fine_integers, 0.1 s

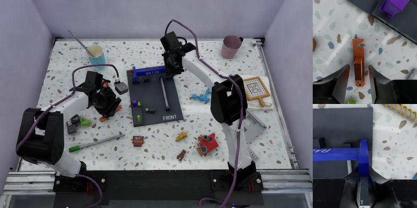R 464 -62 84, 48 8 -87, 15 -99 -1, 12. L 304 210 32, 32 -38 -87, -77 -64 0, 37. Camera -168 10 949, 48 0 -88, -1 -100 0
46355,-6182,8444,-29852,-2253,-7800,1200,30446,21042,3169,25788,-12058,6863,3744

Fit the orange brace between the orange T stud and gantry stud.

46344,-6184,8440,-29851,-2254,-7817,0,30524,21110,2956,25825,-11888,6802,3694
